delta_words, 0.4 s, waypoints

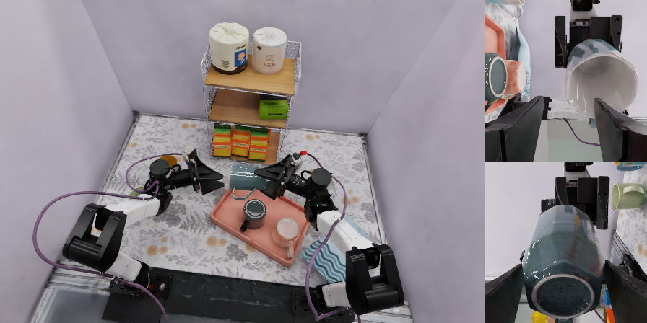R 70 705 418, -89 1 46, 0 100 -2, 76. L -56 742 432, 96 1 27, 0 -100 2, 51. Camera 968, 2 83 56, 100 -3 0

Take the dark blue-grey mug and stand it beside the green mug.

R right 0 close 17 L right 48 down 1 near 7 tipaway 0 open 1
